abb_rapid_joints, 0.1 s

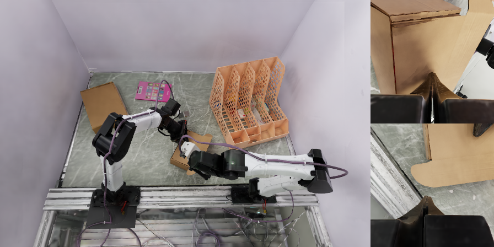R joints 80 69 53 -44 17 16, 86 -49 132, 37 42 -83, 84 -53 11, 0. L joints -35 108 67 -27 41 -32, 228 -13 67, -15 -70 -70, -13 -68 72, 0. Camera -183 45 949, 51 -5 -86, -2 -100 4
T_ROB_R: MoveAbsJ [80.3,69.0,53.3,-44.3,16.8,15.7], vmax, fine, tool0;
T_ROB_R: g_MoveTo 0.0;
T_ROB_L: MoveAbsJ [-35.2,108.4,67.4,-27.2,40.5,-32.0], vmax, fine, tool0;
T_ROB_L: g_MoveTo 0.0;

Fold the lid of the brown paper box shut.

T_ROB_R: MoveAbsJ [84.4,83.8,66.6,-57.3,24.3,18.6], vmax, fine, tool0;
T_ROB_L: MoveAbsJ [-35.3,108.2,66.7,-26.9,40.5,-32.2], vmax, fine, tool0;
